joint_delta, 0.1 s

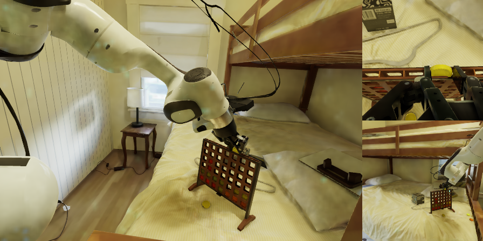R joints 60 38 -71 -124 84 164 130, 649 -169 357, 58 -25 -77, -35 -94 5, 35. Camera 30 -280 641, 83 47 -30, 51 -86 5

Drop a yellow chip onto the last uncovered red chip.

R502499499498499501501509
